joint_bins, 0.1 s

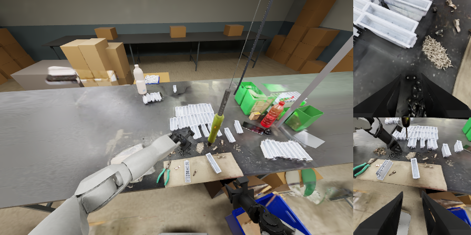R joints 39 -45 13 133 -37 -23 -25, 340 -206 146, 79 21 -58, 25 -97 0, 42. L joints 40 24 -67 -69 36 36 15, 658 -24 22, 35 -49 -80, -81 -59 1, 42. Torso joints -42. Base. Camera 156 61 804, 71 0 -70, 0 -100 0

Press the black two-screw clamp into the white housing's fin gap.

128 128 128 128 128 128 128 124 128 127 128 129 128 127 128 122 128 128 128 128
